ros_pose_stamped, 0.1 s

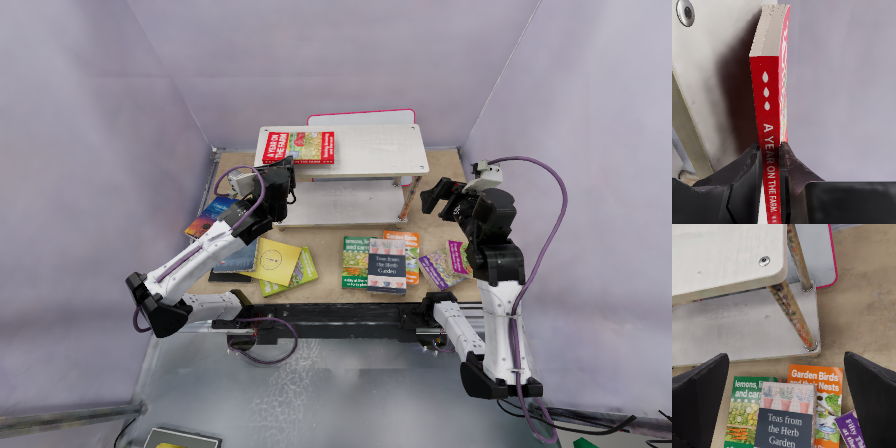R 239 -273 362, 95 10 -30, 2 -96 -27, 88. L 339 131 385, 97 15 -21, 22 0 98, 13. Camera -176 -3 952, 49 1 -87, 0 -100 -1
right_pose: {position: {x: 0.2391, y: -0.2728, z: 0.3625}, orientation: {x: -0.801, y: 0.073, z: -0.582, w: 0.115}}
right_gripper: {position: 0.0878}
left_pose: {position: {x: 0.3387, y: 0.1312, z: 0.3847}, orientation: {x: 0.518, y: 0.582, z: 0.483, w: 0.399}}
left_gripper: {position: 0.0131}

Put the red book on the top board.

right_pose: {position: {x: 0.2391, y: -0.2728, z: 0.3625}, orientation: {x: -0.801, y: 0.073, z: -0.583, w: 0.115}}
left_pose: {position: {x: 0.3401, y: 0.1399, z: 0.3756}, orientation: {x: 0.511, y: 0.587, z: 0.489, w: 0.394}}
left_gripper: {position: 0.0000}
